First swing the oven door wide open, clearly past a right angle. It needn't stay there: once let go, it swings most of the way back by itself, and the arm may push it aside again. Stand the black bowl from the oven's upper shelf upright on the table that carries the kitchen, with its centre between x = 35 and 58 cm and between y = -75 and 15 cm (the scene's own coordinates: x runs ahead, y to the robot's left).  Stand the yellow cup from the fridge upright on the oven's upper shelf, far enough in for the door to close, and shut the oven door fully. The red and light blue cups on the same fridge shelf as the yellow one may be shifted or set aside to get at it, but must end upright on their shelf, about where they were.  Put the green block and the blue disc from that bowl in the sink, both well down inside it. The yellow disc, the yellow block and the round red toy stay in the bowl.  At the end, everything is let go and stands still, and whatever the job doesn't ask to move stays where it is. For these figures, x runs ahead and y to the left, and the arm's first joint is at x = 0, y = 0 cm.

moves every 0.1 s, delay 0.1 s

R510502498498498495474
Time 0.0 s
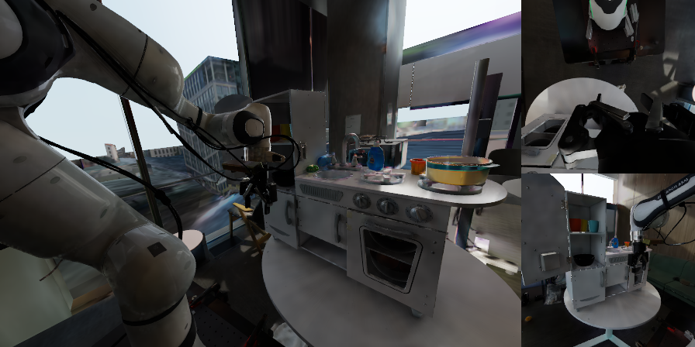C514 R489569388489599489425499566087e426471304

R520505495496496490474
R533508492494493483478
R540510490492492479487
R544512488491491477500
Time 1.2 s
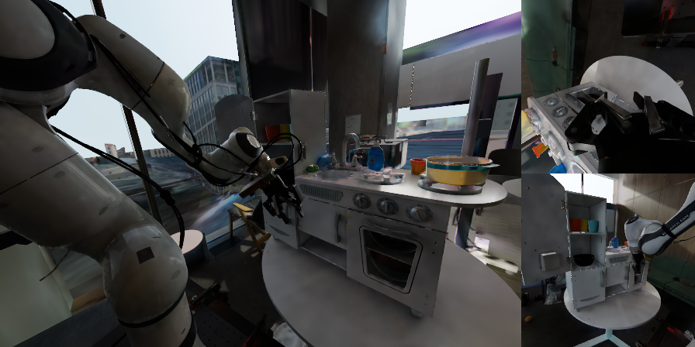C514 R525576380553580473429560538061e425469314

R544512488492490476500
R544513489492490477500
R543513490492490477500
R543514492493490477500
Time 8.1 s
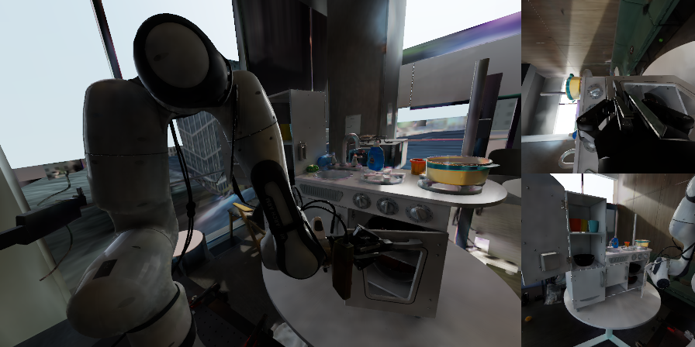C514 R580587355600505502495600498021e467474332

R470498488480505504506
R463495497482505504500
R457494508486505504500
R464493515490502503500
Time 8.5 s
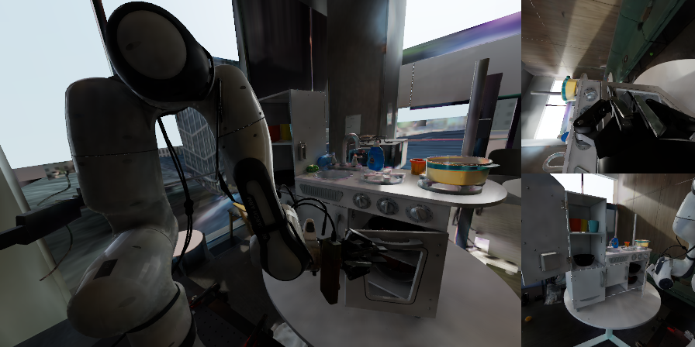C514 R570588350599511495488598486027e461472330

R463492524496501502500
R464492528500501501500
R461493532504502501500
R469493529
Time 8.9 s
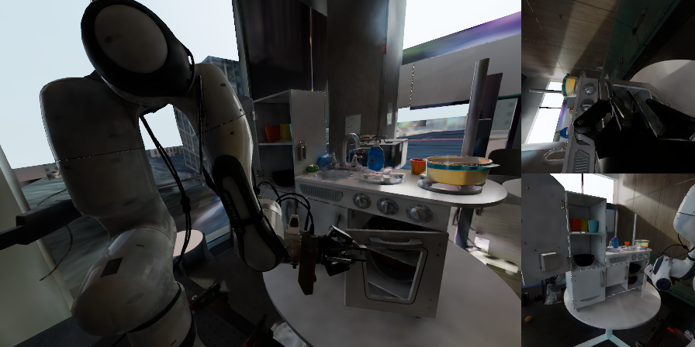C514 R559588355599515493484598488027e453470330

R470493533504501500500
R471493535506502501500
R470494541507502501500
R480494549506503501500
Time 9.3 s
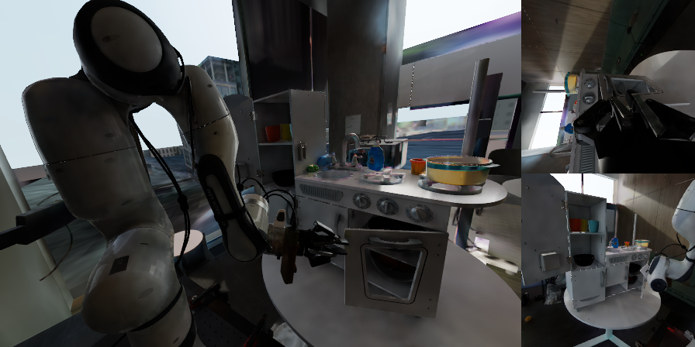C514 R551587362598518491482598496027e447469331

R492495553504503501500
R503496552502504501500
R512499554500505501500
R517504556498505502500
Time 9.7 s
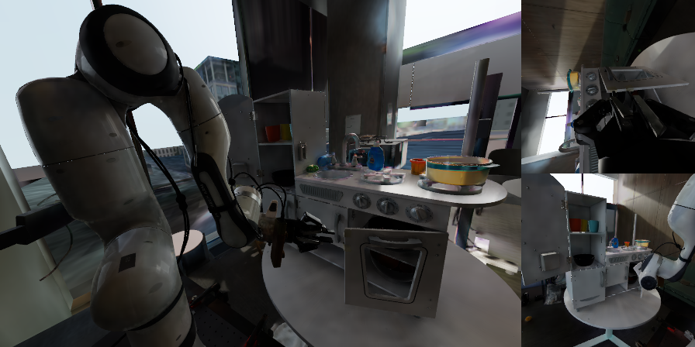C514 R548584373598519489482598504027e446469333

R517507554497505502500
R527509547496505502500
R536510539496506502500
R534510530496505502500
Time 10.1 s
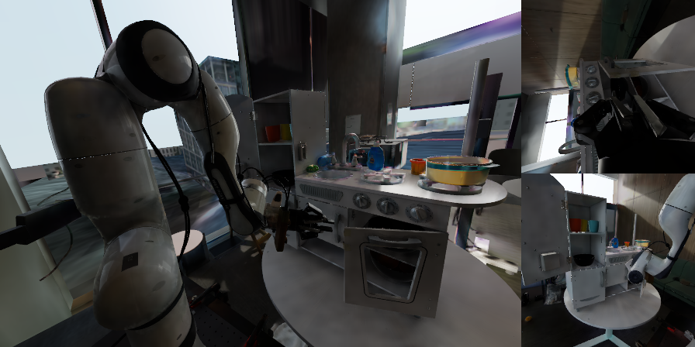C514 R554584385597520487481598507027e453471337

R539511515495505502500
R543511501495505502500
R542510496494503501500
R544510494494501501500
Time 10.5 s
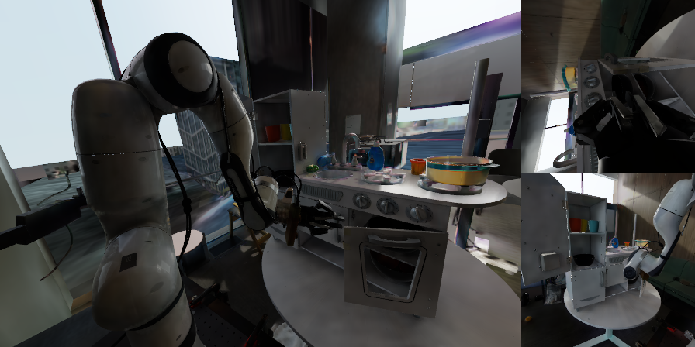C514 R565584384596520481481598509027e459473340

R546510495494500502500
R543510497495500502500
R528510489494500503500
R512510481492499504500
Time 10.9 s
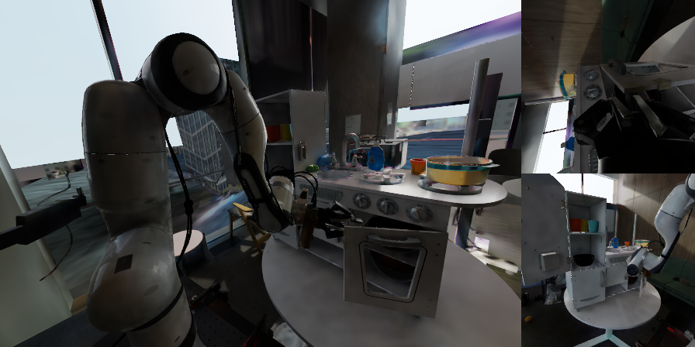C514 R576584377595521478481598509027e464474339

R500510475491498505500
R490507470491498505500
R482503466490498505500
R477500464490498505500
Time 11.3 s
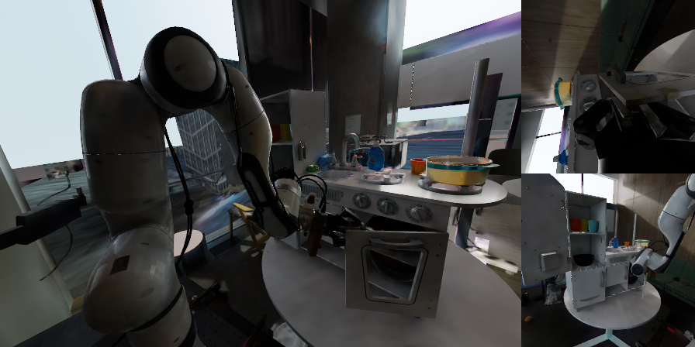C514 R575587367594524476477597506027e463473336

R480497475491497503500
R485496473491497503500
R489496470490498503500
R492496463489499503500
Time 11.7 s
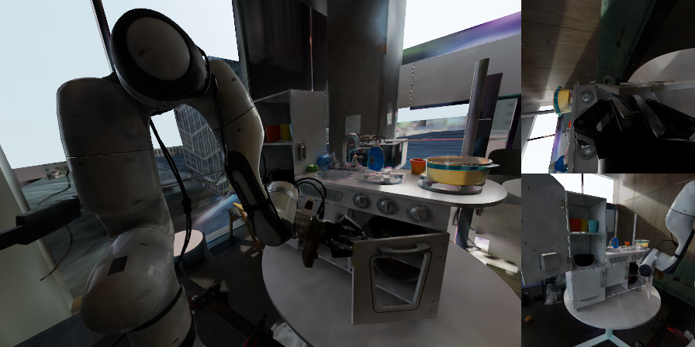C514 R570587356593526474473596502027e457471332

R495496472490499502500
R501496471489499502500
R506496470488499503500
R510497464487500503500
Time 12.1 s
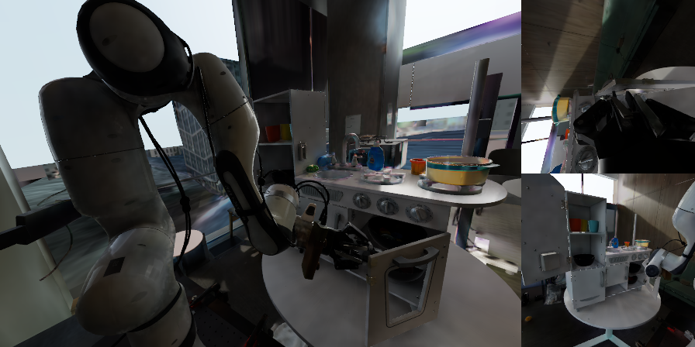C514 R568587344592527471471596497027e454470329

R510497472489499503500
R514497472489499503500
R518497472489500503500
R523496467488500503500
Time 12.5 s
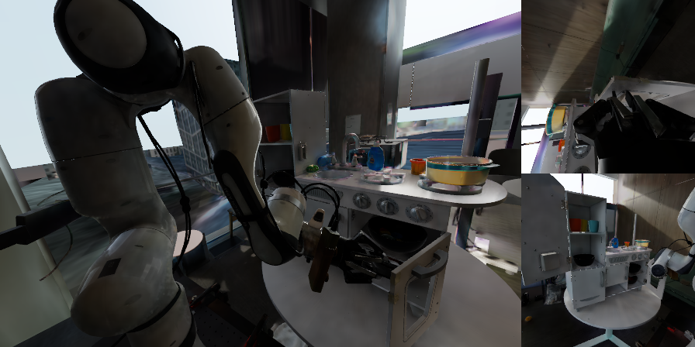C514 R570587332590527466469595492027e454470327

R522497476489500503500
R528497477489500503500
R534498478488500504500
R541500475487500505500
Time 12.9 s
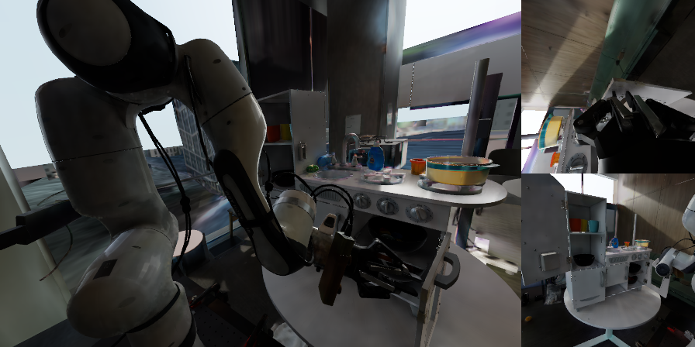C514 R574586322589527462467593487027e455470325

R537503481489499504500
R542506481489500505500
R545507482488500505500
R551507480487500506500
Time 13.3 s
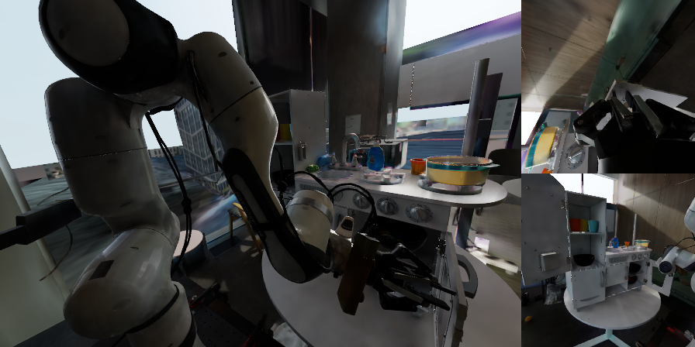C514 R581584313587527458464592483027e459471324

R545508486489499505500
R549509488489499505500
R552509490489499505500
R558509490488499506500
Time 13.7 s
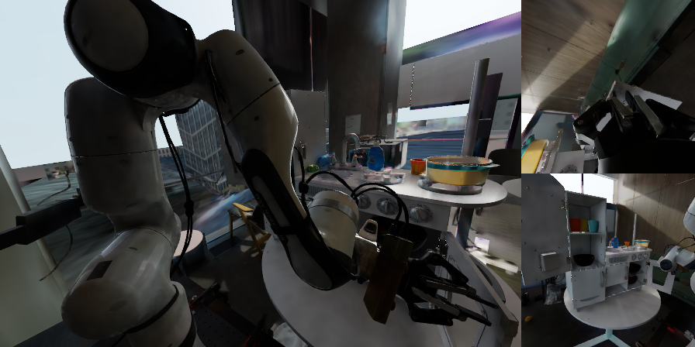C514 R591584306585526454460589478027e466473324

R550510494490499505500
R545512506487495506500
R541514517484492507500
R530515534480487507500
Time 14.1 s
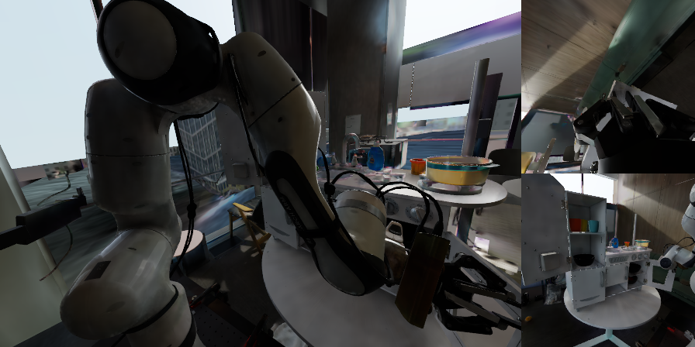C514 R600584303584526453457586471027e473476325

R521515548478482506500
R515514545482485505500
R510512548482484503500
R507510551480482503500
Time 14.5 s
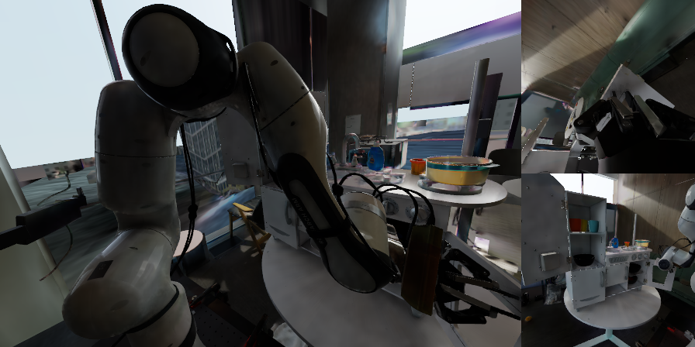C514 R603587313589525461458578454027e476478327

R506509543482485502500
R503510547482484502500
R501510551480483502500
R502509544483485501500
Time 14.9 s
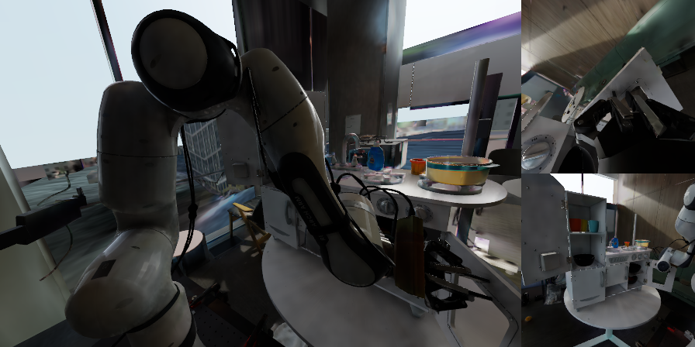C514 R603588323593525472463570439027e476478328

R501509548482484500500
R500509552480482501500
R501508545483485500500
R501509549482484500500
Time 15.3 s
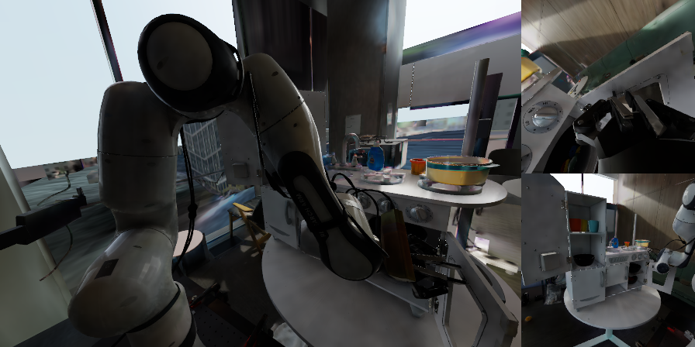C514 R602590334595524482471560426027e475478330

R501509553481483500500
R502509546483485500500
R508510550485486500500
R514512553485486501500
